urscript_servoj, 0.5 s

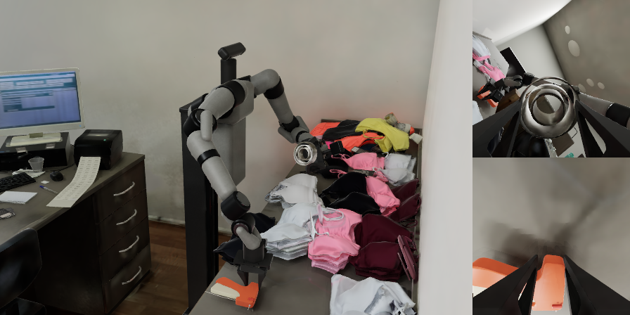R joints -31 81 -51 -67 -18 -32 -45, 343 -562 31, 0 1 -100, 99 15 1, 34. L joints -18 33 -49 -117 95 26 -33, 381 -153 298, -2 -92 38, -42 36 83, 70. Torso joints 699. Base. Camera 746 -1674 849, -36 87 -34, 93 38 0
servoj([-0.5473, 1.4163, -0.8977, -1.1706, -0.3081, -0.5571, -0.7903]) # right
rq_move(159) # right
servoj([-0.3163, 0.5782, -0.8469, -2.0433, 1.6611, 0.4503, -0.5842]) # left
rq_move(56) # left
set_torso([0.699])
set_base([0.000, 0.000, 0.0000])

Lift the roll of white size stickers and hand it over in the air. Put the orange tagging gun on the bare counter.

servoj([-0.5322, 1.4011, -0.8857, -1.1525, -0.3144, -0.5683, -0.7771]) # right
rq_move(109) # right
servoj([-0.3181, 0.5782, -0.8439, -2.0392, 1.6611, 0.4518, -0.5797]) # left
rq_move(87) # left
set_base([0.000, 0.000, 0.0003])
